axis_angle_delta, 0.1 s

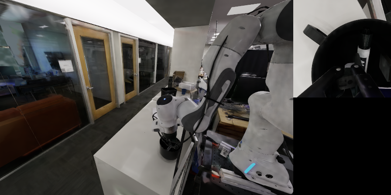R 367 139 62, -13 -25 -96, -92 39 2, 33. Camera 263 597 567, 49 -77 -40, -84 -55 2

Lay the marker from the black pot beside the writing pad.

position: 0.7 -0.5 -1.0; rotation: -0.79 -0.51 -0.34 1.6; gripper: 3.4
